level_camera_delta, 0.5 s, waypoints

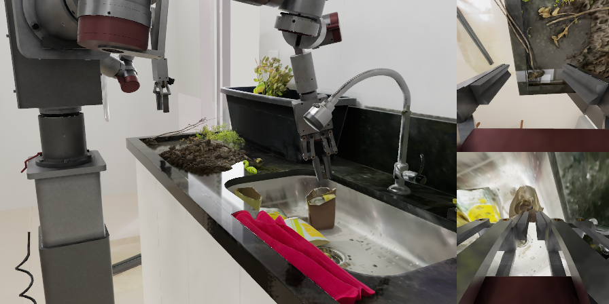R 244 292 973, 25 97 7, 97 -25 -2, 12. L -249 206 1499, 4 100 -2, 39 -3 -92, 82. Camera 326, 0 24 97, 100 0 0

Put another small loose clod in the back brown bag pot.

R499521517500500500494 L500500500500500500500
